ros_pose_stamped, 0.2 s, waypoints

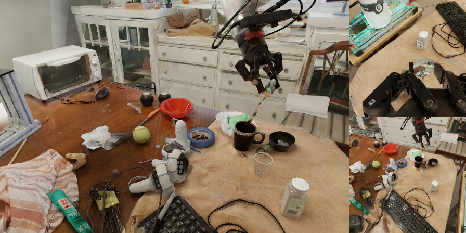R 454 -105 270, -56 42 -71, 67 73 -10, 44. Camera 371 526 523, 46 -73 -51, -85 -52 -2
pose: {position: {x: 0.4542, y: -0.1045, z: 0.2695}, orientation: {x: -0.354, y: -0.854, z: -0.093, w: 0.369}}
gripper: {position: 0.0440}

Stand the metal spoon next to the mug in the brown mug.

pose: {position: {x: 0.4549, y: -0.1049, z: 0.2670}, orientation: {x: -0.355, y: -0.854, z: -0.091, w: 0.369}}
gripper: {position: 0.0034}
